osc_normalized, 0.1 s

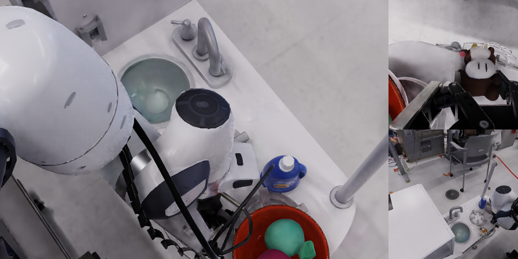R 534 -96 24, -14 -17 -98, -30 94 -12, 48. Camera 418 -250 983, 20 29 -94, 82 -58 0

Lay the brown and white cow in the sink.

[0.000, 0.000, 0.000, 0.000, 0.000, 0.000, 0.81]
